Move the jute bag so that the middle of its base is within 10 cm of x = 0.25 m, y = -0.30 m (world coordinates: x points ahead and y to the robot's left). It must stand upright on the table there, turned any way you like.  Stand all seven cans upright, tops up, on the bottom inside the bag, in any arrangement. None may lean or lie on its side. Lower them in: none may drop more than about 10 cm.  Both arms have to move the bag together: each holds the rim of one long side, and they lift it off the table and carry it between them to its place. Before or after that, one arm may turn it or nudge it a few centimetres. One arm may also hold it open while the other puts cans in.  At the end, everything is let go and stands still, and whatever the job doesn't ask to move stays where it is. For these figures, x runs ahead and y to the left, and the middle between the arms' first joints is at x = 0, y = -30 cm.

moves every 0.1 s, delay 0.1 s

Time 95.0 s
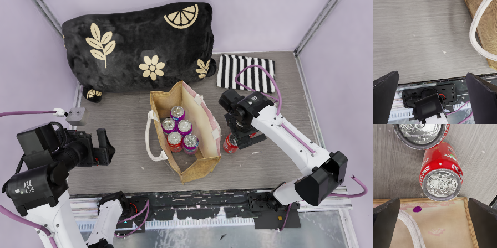C568 R547692317524597509533501406085 L432655295512577563599488495085

R502499496
hold
hold
hold
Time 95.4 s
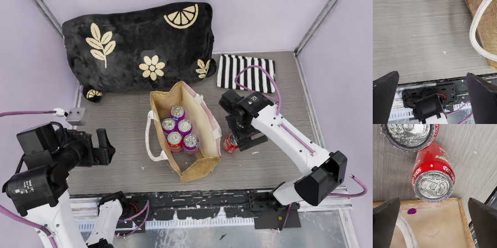C568 R548692316525597506532497405085 L432655295512577563599488495085

R500499502
R500499502
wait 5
R500508502
R499516501
R500528501
R499533503
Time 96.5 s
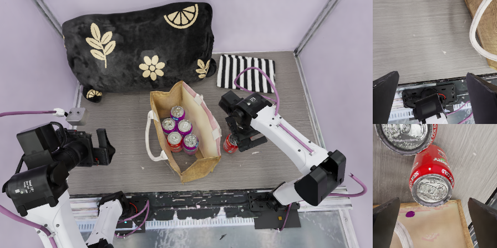C568 R548695315526596505532496405086 L432655295512577563599488495085

R497532506503500502500
R495529508504500503500
R495521508505499503500
R495516507504499503500
